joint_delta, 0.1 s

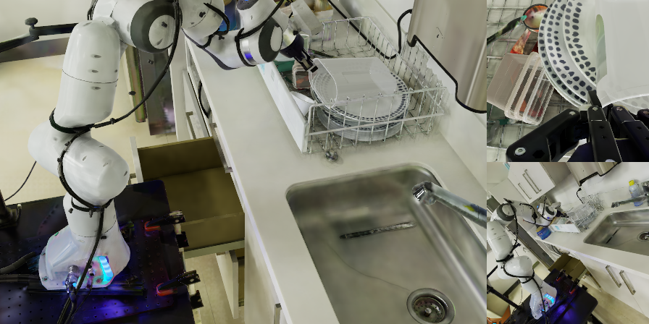R joints 38 23 -12 -110 -29 169 -129, 361 -673 156, 14 -62 -77, -99 -9 -10, 7. Camera -1024 -94 1139, 71 -19 -67, -26 -97 0

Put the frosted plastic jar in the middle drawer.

R493442522493511442482493
